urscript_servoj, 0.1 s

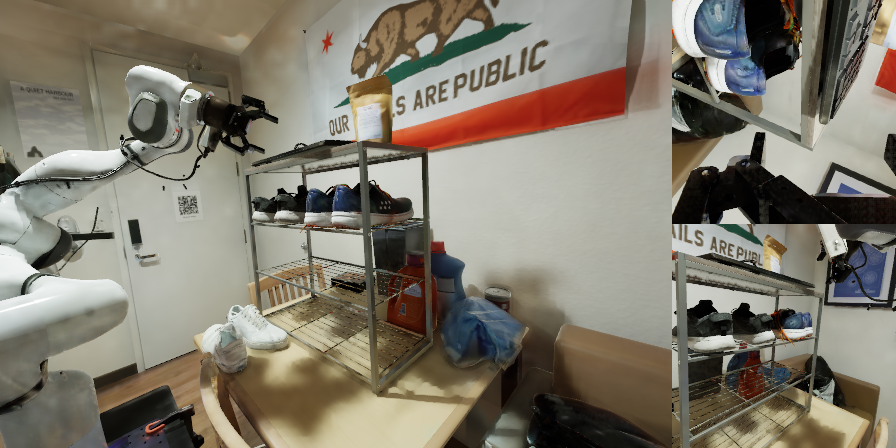R joints -71 -75 39 -125 42 126 76, 469 -9 678, 73 -53 -43, 48 -6 88, 87. Camera 86 -651 527, 67 73 -12, 73 -68 -7
servoj([-1.2414, -1.3078, 0.6780, -2.1773, 0.7357, 2.2073, 1.3340])
rq_move(1)

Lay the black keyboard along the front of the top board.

halt
